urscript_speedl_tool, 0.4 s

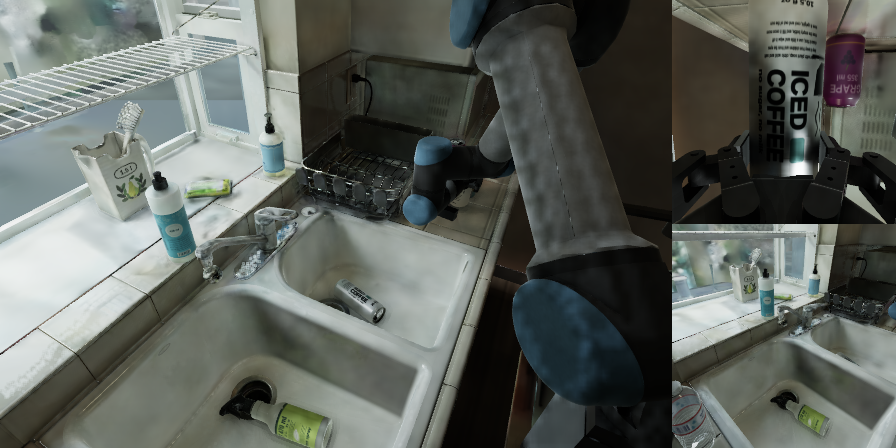R 366 537 938, 61 7 79, -79 0 61, 55. Camera 672, 0 62 79, 100 0 0

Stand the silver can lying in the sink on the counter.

speedl(in_tool([0.027, 0.000, 0.002, 0.00, 0.00, 0.00]), a=5)
rq_move(91)
